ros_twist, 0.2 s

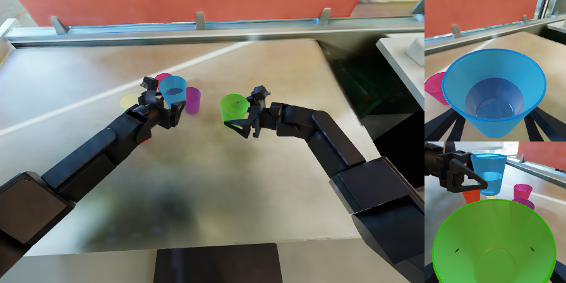R 573 -34 151, 34 90 -27, 93 -36 0, 69. L 616 141 169, 83 -49 -28, -51 -86 1, 67. Base. Camera 219 26 602, 50 0 -87, -1 -100 0

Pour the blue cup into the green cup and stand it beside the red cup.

right_twist: {linear: {x: 0.000, y: 0.000, z: 0.000}, angular: {x: 0.00, y: 0.00, z: 0.00}}
right_gripper: {position: 0.062}
left_twist: {linear: {x: -0.016, y: -0.096, z: 0.073}, angular: {x: -0.04, y: -0.07, z: -0.77}}
left_gripper: {position: 0.060}
cmd_vel: {linear: {x: 0.000, y: 0.000}, angular: {z: 0.00}}
